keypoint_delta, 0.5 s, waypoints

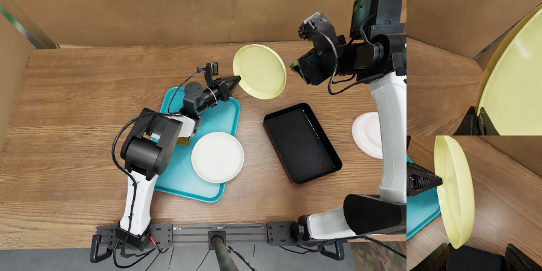R 239 472 359, -28 79 55, 82 -11 57, 46. L 101 653 433, 81 -2 58, 37 -76 -54, 3. Camera 788, -2 94 33, 100 2 0

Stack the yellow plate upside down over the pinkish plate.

R497497500492498497498499503 L504490506497498504500490500
